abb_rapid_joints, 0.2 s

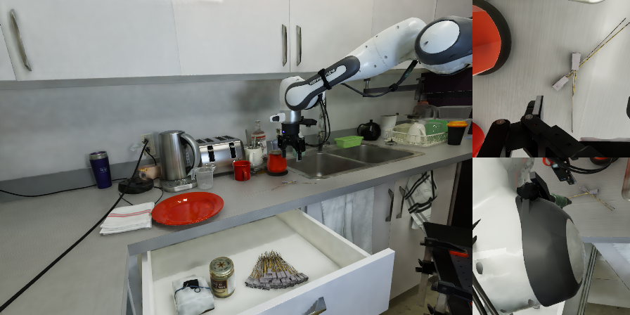R joints -34 35 18 -82 -11 116 -76, 671 -244 113, 0 0 -100, -89 46 0, 86. Camera 368 707 383, 51 -83 -24, -86 -51 -7
MoveAbsJ [-33.9,34.7,18.0,-81.9,-11.0,115.8,-76.3], vmax, fine, tool0;
g_MoveTo 85.8;

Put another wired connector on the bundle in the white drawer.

MoveAbsJ [-35.0,35.7,17.7,-84.6,-11.5,119.2,-77.0], vmax, fine, tool0;
g_MoveTo 45.3;
